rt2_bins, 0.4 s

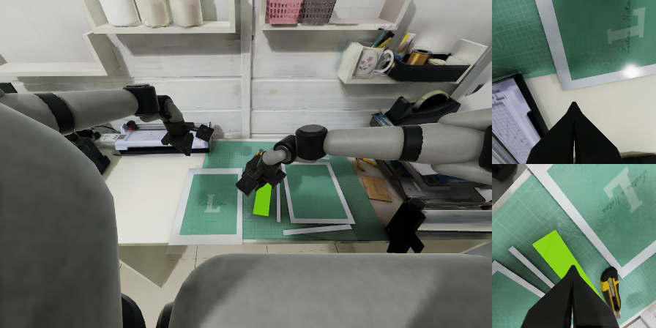R 416 23 75, 0 23 -97, 65 74 17, 0. L 525 257 121, 0 -9 -100, -98 20 -2, 0. Base. Camera 63 61 547, 70 0 -72, 0 -100 0

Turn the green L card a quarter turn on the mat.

0 115 184 110 132 120 161 255 138 97 75 142 128 98 255 128 128 128
